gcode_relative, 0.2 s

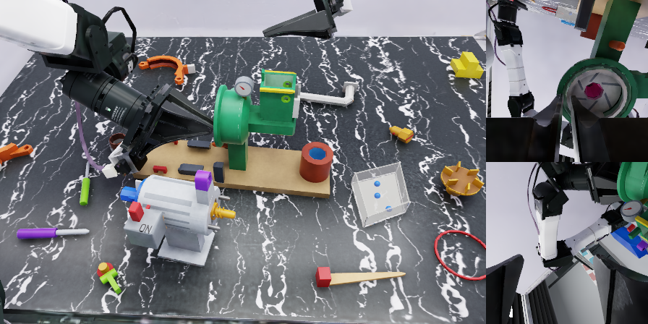R 360 -3 278, -3 90 -43, -60 -36 -72, 83. L 282 81 122, -21 -85 -48, 96 -9 -25, 10. Camera -104 -8 483, 67 5 -74, 6 -100 -2

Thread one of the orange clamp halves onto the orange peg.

T1 G91 G1 X0.0 Y0.0 Z0.0 A0.0 B0.0 C0.0 S83.1
T2 G91 G1 X-1.0 Y4.3 Z0.0 A0.0 B-0.1 C0.2 S11.3
